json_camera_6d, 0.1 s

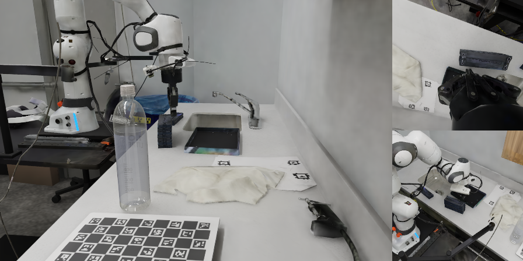R -84 -64 1159, 2 96 27, -18 -26 95, 5. Camera 387, -1 -96 -28
{"arm": {"position": [-0.084, -0.064, 1.159], "rotation": [-0.984, 0.063, -0.166, -0.177, -0.259, 0.950], "gripper": 0.005}}

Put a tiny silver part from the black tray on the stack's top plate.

{"arm": {"position": [-0.111, -0.067, 1.161], "rotation": [-0.996, 0.025, -0.086, -0.090, -0.275, 0.957], "gripper": 0.000}}
